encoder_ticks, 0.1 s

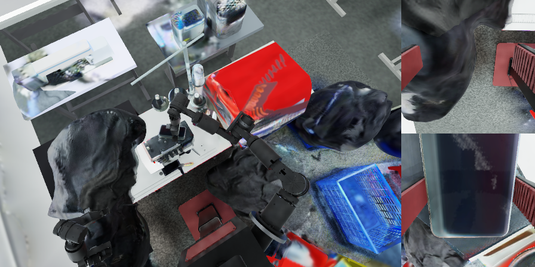R joints -23 77 76 -56 37 108 -18, 579 -117 253, 4 5 -100, 80 -61 0, 80. L joints 51 71 -95 -113 -48 143 -50, 371 476 258, -1 3 -100, 2 -100 -3, 86. Camera 231 -78 1467, 21 -13 -97, -51 -86 0
1790,2924,2918,1413,2473,3282,1848,80,2626,2853,971,763,1507,3671,1479,86

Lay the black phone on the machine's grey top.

1786,2925,2918,1415,2472,3278,1847,64,2625,2855,975,764,1508,3670,1477,86
